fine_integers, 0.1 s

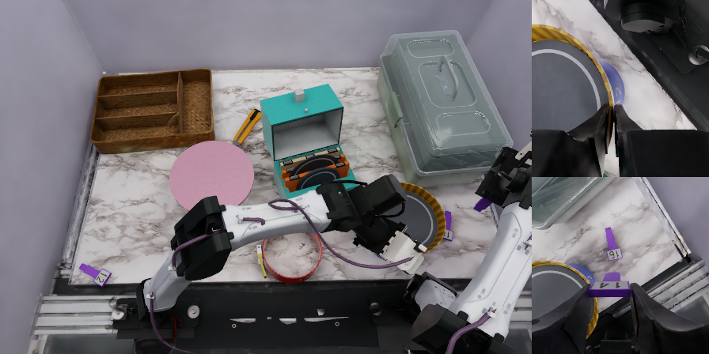R 183 -428 261, 53 -36 -77, -55 -84 1, 37. L 112 -228 140, -29 -67 -69, -72 62 -30, 3. Camera -156 38 956, 48 0 -88, -1 -100 -1
18299,-42826,26119,26589,-7928,9645,3734,11153,-22834,13951,8900,-22985,7574,304

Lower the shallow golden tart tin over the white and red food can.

18302,-42829,26145,26589,-7918,9645,0,11051,-22924,13361,8815,-23021,7479,0
